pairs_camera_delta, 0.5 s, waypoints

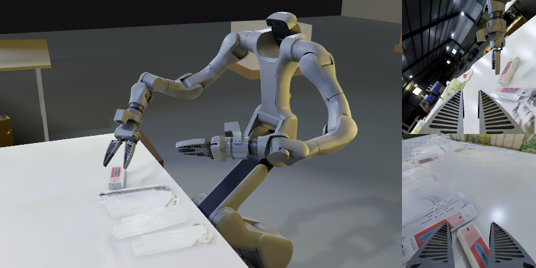R -333 118 1801, -25 86 -44, -92 -7 38, 81. L -68 50 1609, -97 2 24, 21 55 81, 29. Base. Camera 816, 0 -94 -34

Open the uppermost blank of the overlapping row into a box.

R: position x=+47 y=+9 z=-27 rotation rx=-7.1 ry=+33.2 rz=+3.7 grip=+2 | L: rotation rx=+0.1 ry=+0.0 rz=+0.0 grip=+1 | base forward=+0 left=+0 turn_left=+0.0
